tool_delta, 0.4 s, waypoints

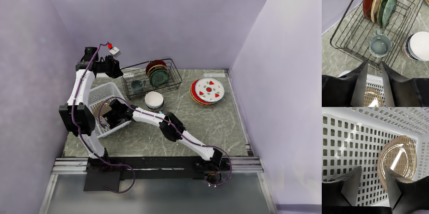R -319 930 455, -79 62 -6, -50 -57 65, 47. L -229 698 650, 62 53 58, 71 -6 -70, 29. Camera 969, 1 86 51, 100 -1 0

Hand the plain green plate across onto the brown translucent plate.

R533535422489514488501 L505512582502503517499
